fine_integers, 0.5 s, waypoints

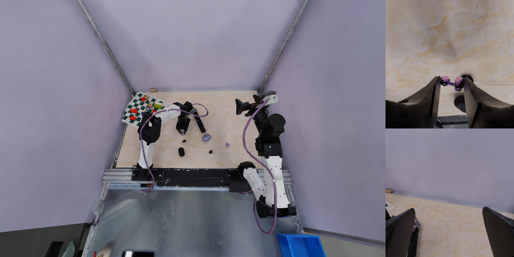R 273 -258 449, 95 26 19, 27 -96 -1, 87. L 309 89 45, 1 0 -100, -25 -97 0, 29. Camera -186 -29 974, 49 4 -87, 1 -100 -4
27308,-25759,44864,-18610,-2475,-22495,8700,30907,8893,4508,-31165,3896,-88,2922

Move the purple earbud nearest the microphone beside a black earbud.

27301,-25770,44892,-18602,-2473,-22508,8700,30678,8617,1568,-30528,6841,316,2460
